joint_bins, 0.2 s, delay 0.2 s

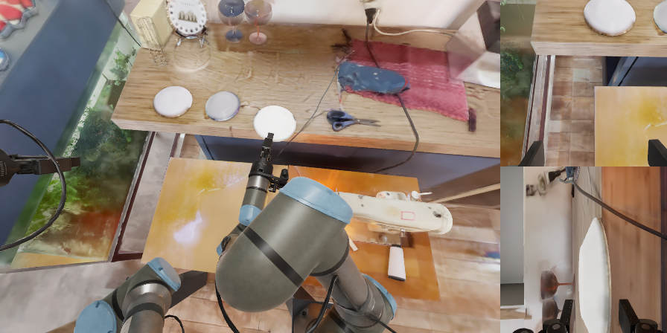R joints -37 -132 -125 62 31 103, 611 -106 172, 98 -15 -14, -13 2 -99, 43. L joints -45 -54 -109 -86 72 40, 375 374 432, 48 0 -88, 3 -100 1, 88. Camera 235 -103 843, 36 8 -93, 10 -99 -5

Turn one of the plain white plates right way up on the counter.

128 127 129 128 128 129 0 128 128 128 128 128 128 255
